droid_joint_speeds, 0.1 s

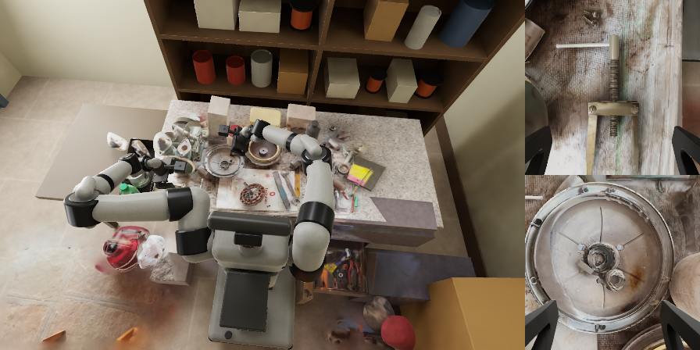R joints -77 3 -84 -63 50 26 -38, 489 131 140, 3 51 -86, 100 -4 1, 69. L joints -24 107 -42 -117 19 -12 -53, 323 354 122, 2 -37 -93, -100 -1 -2, 82. Camera -199 -32 1178, 48 2 -88, 7 -100 2

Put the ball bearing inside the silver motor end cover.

done
